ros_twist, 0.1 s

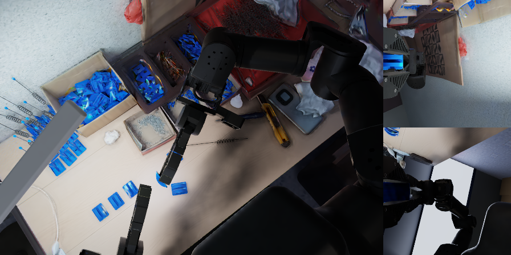R 260 27 189, -46 88 -12, -25 1 97, 30. L 264 83 194, 60 -78 17, -27 0 96, 29. Camera 173 17 943, 18 -15 -97, -63 -78 0

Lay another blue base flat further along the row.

right_twist: {linear: {x: -0.001, y: -0.003, z: -0.003}, angular: {x: -0.03, y: 0.01, z: 0.00}}
right_gripper: {position: 0.025}
left_twist: {linear: {x: 0.000, y: 0.000, z: 0.000}, angular: {x: 0.00, y: 0.00, z: 0.00}}
left_gripper: {position: 0.030}
